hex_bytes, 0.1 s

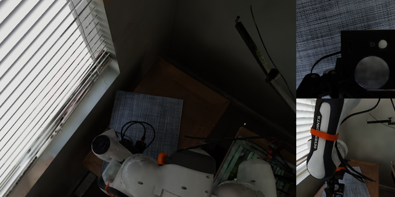R -95 1387 131, 19 98 -5, -37 3 -93, 76. Camera 1474, 0 96 28, 100 0 0

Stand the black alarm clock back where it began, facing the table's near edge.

7D671D7F88557ED72895C
